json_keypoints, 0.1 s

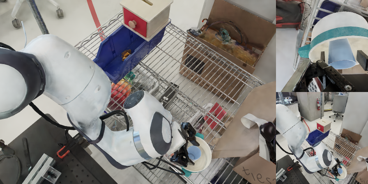R 595 -177 55, 28 -57 -77, 91 42 1, 66. Camera 285 -218 925, 34 35 -87, 71 -70 0
{"arm": {"points": [561.5, -108.8, 147.4, 555.7, -195.4, 53.9, 633.8, -158.9, 55.1]}}

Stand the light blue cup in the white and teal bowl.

{"arm": {"points": [557.8, -105.1, 152.6, 548.6, -193.3, 59.2, 633.3, -153.6, 60.2]}}
